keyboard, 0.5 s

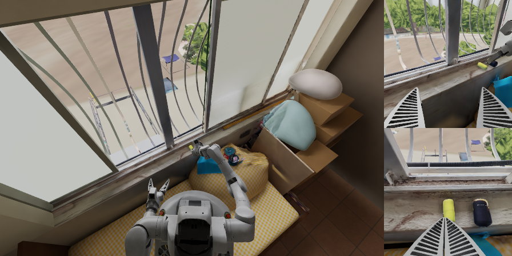R -5 1220 761, -28 79 55, 87 -3 49, 0. L -247 1139 449, 3 38 92, 100 -1 -2, 119. Camera 1675, -1 77 64, 100 1 0

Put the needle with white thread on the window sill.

R> a50 f17 s4 e2 j1
